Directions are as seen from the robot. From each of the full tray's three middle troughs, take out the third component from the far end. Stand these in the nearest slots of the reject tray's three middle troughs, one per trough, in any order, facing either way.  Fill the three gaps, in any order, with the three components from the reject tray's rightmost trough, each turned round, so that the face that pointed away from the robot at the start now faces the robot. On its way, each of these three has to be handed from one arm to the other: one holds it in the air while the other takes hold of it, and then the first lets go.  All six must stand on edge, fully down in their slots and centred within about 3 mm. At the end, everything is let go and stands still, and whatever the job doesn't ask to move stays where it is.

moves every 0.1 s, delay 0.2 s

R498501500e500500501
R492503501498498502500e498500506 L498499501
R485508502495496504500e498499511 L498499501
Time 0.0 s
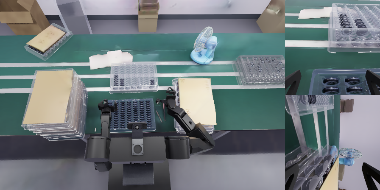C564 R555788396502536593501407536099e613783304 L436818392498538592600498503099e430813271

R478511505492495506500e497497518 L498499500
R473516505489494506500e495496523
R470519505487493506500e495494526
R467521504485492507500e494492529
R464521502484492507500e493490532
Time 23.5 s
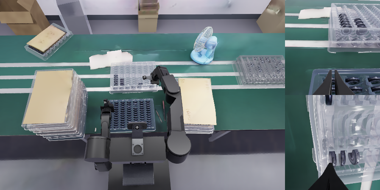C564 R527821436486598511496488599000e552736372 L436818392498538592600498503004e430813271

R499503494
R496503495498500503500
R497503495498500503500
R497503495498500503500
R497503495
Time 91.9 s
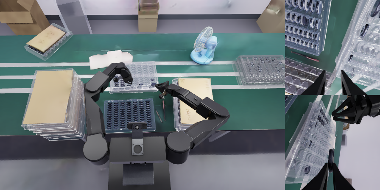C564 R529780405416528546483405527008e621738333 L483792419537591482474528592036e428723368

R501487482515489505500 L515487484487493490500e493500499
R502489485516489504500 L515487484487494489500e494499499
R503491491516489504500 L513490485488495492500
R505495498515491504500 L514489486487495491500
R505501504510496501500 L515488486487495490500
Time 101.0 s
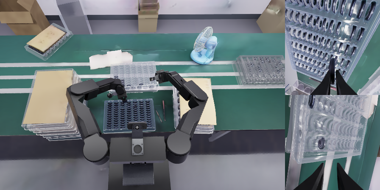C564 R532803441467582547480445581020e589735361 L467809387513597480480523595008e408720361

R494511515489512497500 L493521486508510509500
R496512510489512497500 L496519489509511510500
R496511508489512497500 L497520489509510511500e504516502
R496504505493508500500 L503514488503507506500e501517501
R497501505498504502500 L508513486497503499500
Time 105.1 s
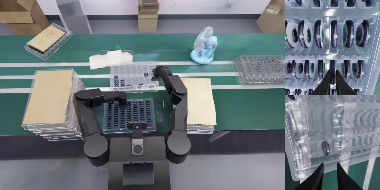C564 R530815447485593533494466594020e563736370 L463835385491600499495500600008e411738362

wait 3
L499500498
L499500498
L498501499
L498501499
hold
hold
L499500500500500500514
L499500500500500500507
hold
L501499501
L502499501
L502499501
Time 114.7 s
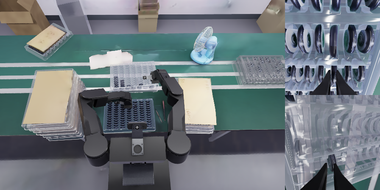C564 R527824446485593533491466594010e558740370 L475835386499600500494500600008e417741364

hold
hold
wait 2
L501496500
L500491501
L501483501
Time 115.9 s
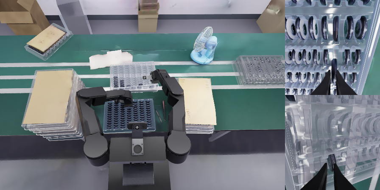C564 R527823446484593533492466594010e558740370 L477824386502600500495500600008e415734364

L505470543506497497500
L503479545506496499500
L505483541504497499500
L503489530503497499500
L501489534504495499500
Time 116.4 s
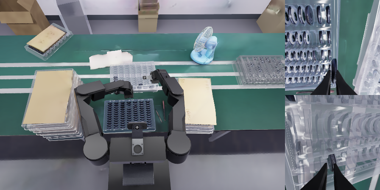C564 R527823446484593533492466594010e558740370 L481810400509599506496495600008e416726365

L502490537504497499500
L506487544504496499500
L502490534504496500500
L500494535505495499500
L501498538504497498500
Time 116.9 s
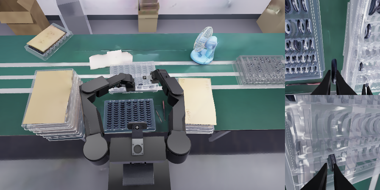C564 R527823446484593533492466594010e558740370 L485805414512599510494491599008e424724367

L502498545505496499500
L501507539506495499500
L496514531506495499500
L493519522503496500500
L493516514502497501500
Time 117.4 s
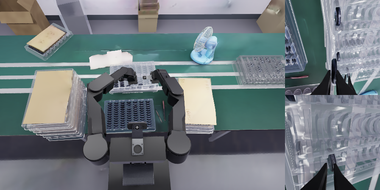C564 R527823446484593533492466594010e558740370 L489804428520596517492484598008e434724369

L493514509502497502500
L491513506501498503500e509501501
L491516505500498503500e510502501
L491514505501498504500
L493509506502498503500
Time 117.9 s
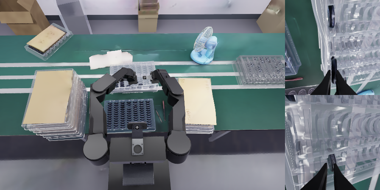C564 R527823446484593533492466594010e558740370 L489810430521596517491484598008e437727370

L492511505501499503500
L492514504501499503500
L491515504501498503500
L491511503500499503500
L491507505501499503500e507499500
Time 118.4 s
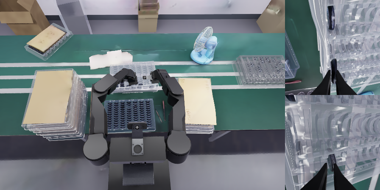C564 R527823446484593533492466594010e558740370 L490812430522596518490484598008e439728370

L491505506502498503500e506498500
L491504504501498504500
L494499506501499503506
L495499506501499502506
L496500505
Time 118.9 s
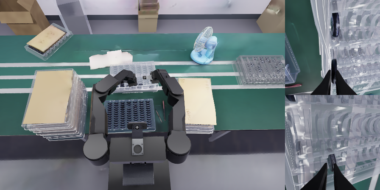C564 R527823446484593533492466594010e558740370 L489815430521596518490484598008e440729370

L495501503
L497500502
L498500502
hold
hold
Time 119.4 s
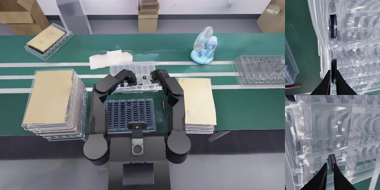C564 R527823446484593533492466594010e558740370 L488815431520596518489483598008e441729370

hold
hold
hold
hold
hold
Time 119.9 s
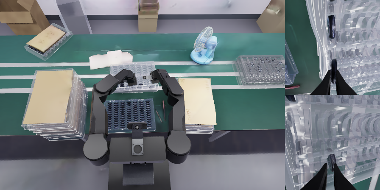C564 R527823446484593533492466594010e558740370 L488815431519596519489483598008e441729370

L498504498
L496509495
L496512494
L497514494
L496515496
L496516497
L496516499
L498516500
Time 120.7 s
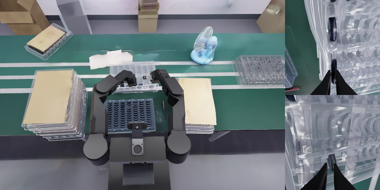C564 R527823446484593533492466594010e558740370 L487818431519596520489482598008e442730370

L499513498
L499509497
R499497502 L499509496
R499493503 L499509496
R499489504 L499509495
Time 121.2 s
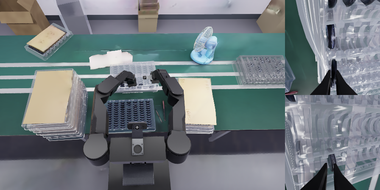C564 R527823446484593533492466594010e558740370 L487820432519596520489482598008e443732370

R500485505 L498509495
R497481504 L498508495
R497481502 L499507495
R498491498 L499504498
R499498495 L499503497
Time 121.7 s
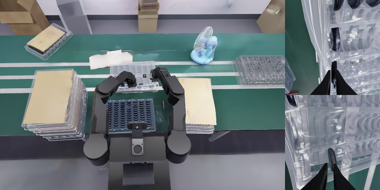C564 R527816448485593534492465593009e560738371 L487821432520596520489482598008e444733370

R497497495 L499503498
R496495495 L499504497
R497495497 L499503498
R497497498 L498501498
R497500498 L496498500
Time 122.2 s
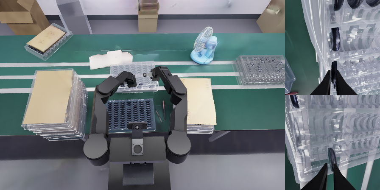C564 R527814447484593534492465593009e563736370 L487821432520596520489482598008e444733370

R498502497 L496497501
R498502498 L498497501
R498502498 L498497501
R499502498 L498497501
R499502499 L498497501
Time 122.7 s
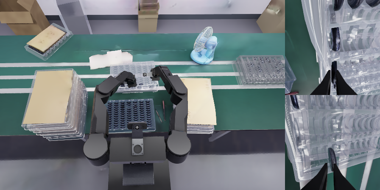C564 R527813447484593533492465593009e563736370 L487821431519596519490483598008e443733370

R499502499 L499497501
R500502499 L499497502
R500502499 L498497502
L499497502
L498498502
R499500500500500500506 L498499501
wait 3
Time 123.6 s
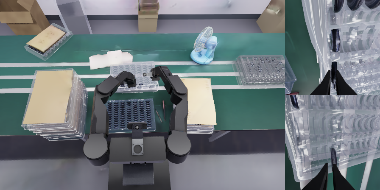C564 R527813447484593533492465593008e564736370 L486821432519596519489483598008e443733370

L502500500
L502500500
L502500500
L502500500
L502500500
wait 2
R500492498505495503500 L500500500500500500514
R500485496510491506500 L500500500500500500505
R505482489512488506500 L500497502
R506483485513488506500 L500493505
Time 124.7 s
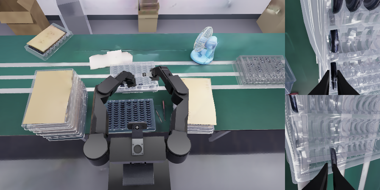C564 R525810446476589538490459590008e570736368 L486821432519596519489482598016e443733370

R501484480514486504500 L500490509
R498484476514485504500 L501487510
R499483473514485504500 L502481510
R502483471514487504500 L502478509
R503483470514487505500 L503473497
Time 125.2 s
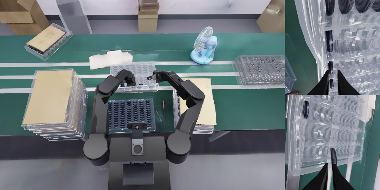C564 R526800438455574550481438576008e592736359 L485818433518597518490484598013e443730370

R501483468514487505500 L504469485
R501491478508492501500 L505478482499503497500
R500491477509491501500 L508482482494501494500
R501485475514489504500 L511480480489497491500
R500485464513487505500 L510478481487496489500
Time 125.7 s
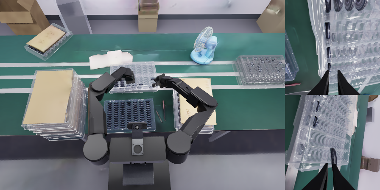C564 R528792428439558554478422559008e608737348 L485807430519597517486486598013e435724369

R509488465513489504500 L503477485487494490500
R505485468515488504500 L503477489488493490500
R501485466514487504500 L506476488488494489500
R501487468514488505500 L508478487487494490526
R503487470514489505500 L509479486487495490526
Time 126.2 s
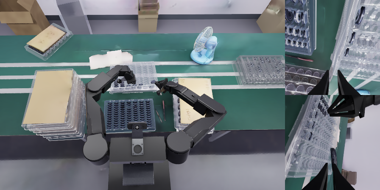C564 R528783412421536550481409535008e618738337 L490797421537593496475514596013e430723369

R503491473513489504500 L509482486487495489515
R502489475515488504500 L509482486487494489500
R502490480514489504500 L508485486487494490500
R503492483514489504500 L510486484486495490500
R503494489514489504500 L511486485486495489500
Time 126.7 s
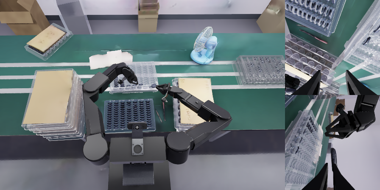C564 R529774399409512539491401510008e623740330 L495786415555581480470541586038e426724368

R505498496514491503500 L512486485486495489500
R505504503509496500500 L511488486485495490500
R502508504503499497500 L511488486486495489500
R499506500502499497500 L512488487486494489500
R499505500502499497500 L511488486485494489500
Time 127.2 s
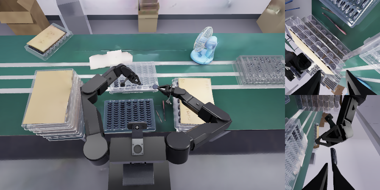C564 R530770396404498528500400493008e623742329 L501779410571563468472567569038e422727367

R500505500502499497500 L511489487486495489500
R500505500502500497500 L512489487486495489500e494507498
R500504501 L512491488486495490500e495508498
R499503499 L510494488487496491500
R499502500 L511495489485495489500
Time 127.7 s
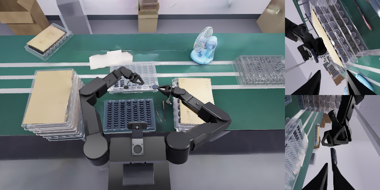C564 R530771396404500527498400492008e623742329 L507773405585539465480586546038e419733365

L510496489485495490500
L511494491486494490500
L510493491486494489500
L510495491486495489500
L509498492486495489500
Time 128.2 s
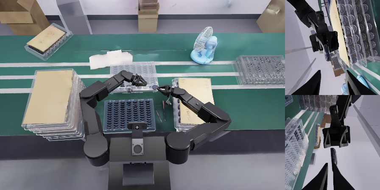C564 R530771396404500527497400492008e623742329 L514770402594514469493598521038e418739364

L514498492492497493500
L516498491498500497500
L517496491
L517496490
L514496491
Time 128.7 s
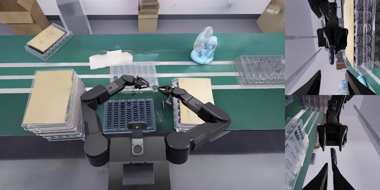C564 R530771396404500527497400492008e623742329 L519771401597501474501600508038e418745363

L511498493
L511498494
L508498494
L508499494
L508499494
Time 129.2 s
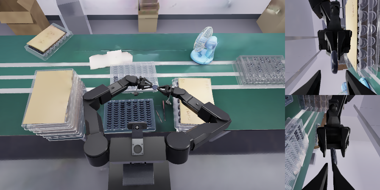C564 R530771396404500527497400492008e623742329 L523770399597500474502600508038e421745364

L510499493
L508499493
L505498495
L503498496
L503499496
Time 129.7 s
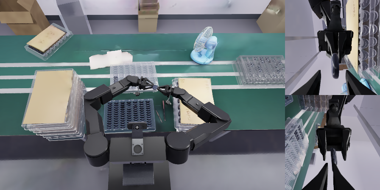C564 R530771396404500527497400492008e623742329 L525770399597500474502600508038e422745364

L503499496
L502499496
L503499496
L502499497
L501499498
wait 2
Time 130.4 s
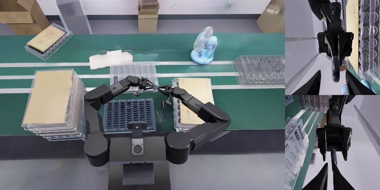C564 R530771396404500527497400492008e623742329 L526769398596500473503600509038e422745364

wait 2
L501503500
L502506499
L503506499
L503507498
L502506499
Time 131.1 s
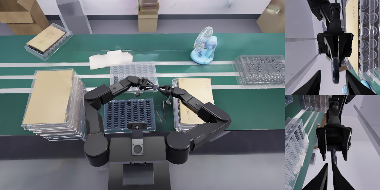C564 R530771396404500527497400492008e623742329 L526770397596500473502600509038e423745364

L501505500
L501504500
L500504500
L500504500
L500503500
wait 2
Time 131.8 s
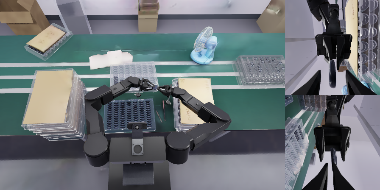C564 R530771396404500527497400492008e623742329 L527771396596500472502600508038e423746364

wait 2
L500500501499500500495
L500499501499500500495
L500499501500500500492
L499499501500500500492
L499499502500500500492
L499499501500500500492
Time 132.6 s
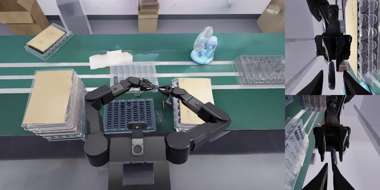C564 R530771396404500527497400492008e623742329 L527771396596500472502600508026e423746364

L500499501500499500492
L500499500500500500492
L500499499500501500493
L500499500500500500495
L500499500500500500495
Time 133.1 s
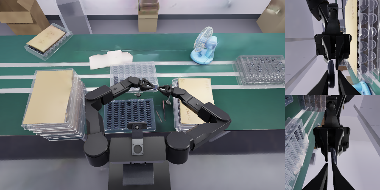C564 R530771396404500527497400492008e623742329 L527771397596500473502600508010e423746364

L500499500500500500495
L500499500500500500495
L500499499500500500495
L500500500500500500506
hold
hold
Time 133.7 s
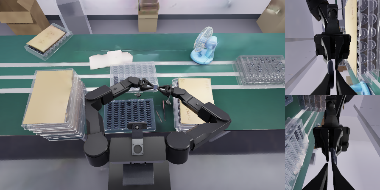C564 R530771396404500527497400492008e623742329 L527771397596500473502600508008e423746364

R500500500500500500514
R500500499500500500514
R500500499500500500509
hold
hold
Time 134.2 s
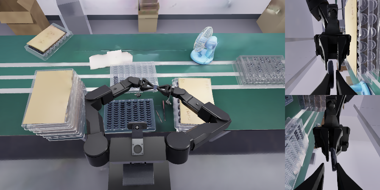C564 R530771396404500527497400492020e623742329 L527771397596500473502600508008e423746364

hold
R505500498 L494500501
R511500496 L489500503
R514500495 L484501505505503505500
R519501496 L479503507510506509500
R521499495 L478503508513507511500
R521497496 L478503509513507511500
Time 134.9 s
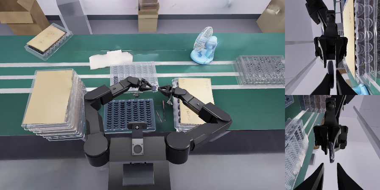C564 R534771394403501526497401490020e624741327 L523773395593508465497599513008e422744364

R524495495 L476510506513507512500
R525493495 L475511506513507512500
R524491497498502503500 L474512503513507512500
R521490497498502503500 L474512504513506511500
R518491498498502503500 L474514500512508511500
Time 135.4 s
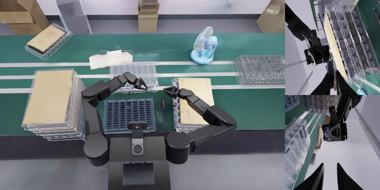C564 R543770391403503525494401490020e628738321 L513777395583535456482591537008e421736365

R517491499498502503500 L474516498512508511500
R514491499498502503500 L475516497512508511500
R513491500498502504500 L474516496512508511500
R509492501499502504500 L476517493512509511500
R505494502499502503500 L477518491512510511500
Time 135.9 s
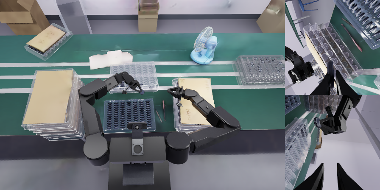C564 R550768389403503525494401491020e630735317 L500787394566560455472576559008e418730365

R504496502498502503500 L477518491512510511500
R504496502499502503500 L477517492511509511500e496485499
R504496502499501503500 L478517491511509510500e496485499
R504496502498501503500 L478519491512510511500
R504498502499502502500 L480519490511510511500
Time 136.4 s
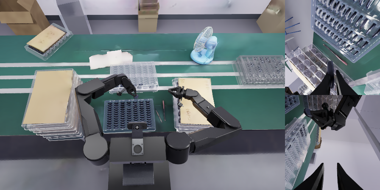C564 R550767389403502525495401490020e631735316 L489798390544581461470554579008e416725365

R503499501 L482519490511510511500
L484517491511510510500
L484517491511510510500
L486517491511509510500
L488517491511510510500e496506499
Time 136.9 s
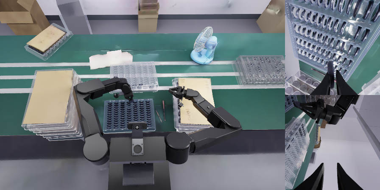C564 R551767389403501526497400491020e631734316 L480809387519595474477530592008e416722365

L491515492511511511500e498509499
L496515492510509508500
L499516491510510509500
L499516492510511510500
L504510492505508506500e504514501
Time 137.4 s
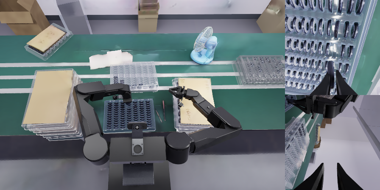C564 R551767389403501526497400491020e631734316 L474817387497600495487505599008e417724365

L505509491500503501500e497519499
L505510497
L499508501
L498507503
L499507502
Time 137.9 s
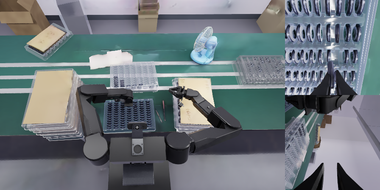C564 R551767389403501526497400491020e631734316 L475822383491600499495500600008e419729366

L498507503e496513498
L499507504e496514498
L500508503
L497504505
L498500505
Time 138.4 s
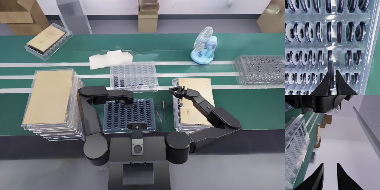C564 R551767390403501526497400491020e631734316 L476826383491600499495501600008e418732365

L499500504
L499499504
L499500504
L499500504
L498500503
L498500502
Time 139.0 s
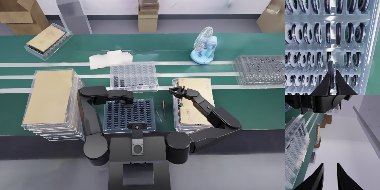C564 R551767390403501526497400491020e631734316 L476826384491600500495500600008e418733365

L499500502
hold
hold
hold
hold
